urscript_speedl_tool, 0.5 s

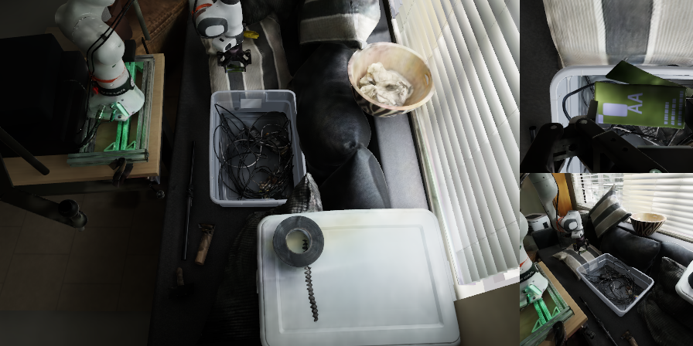R -113 1209 1113, 1 100 -6, 100 0 8, 80. Camera 1149, 0 89 45, 100 0 0

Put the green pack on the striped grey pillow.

speedl(in_tool([0.123, -0.008, -0.012, -0.01, -0.01, -0.02]), a=5)
rq_move(78)
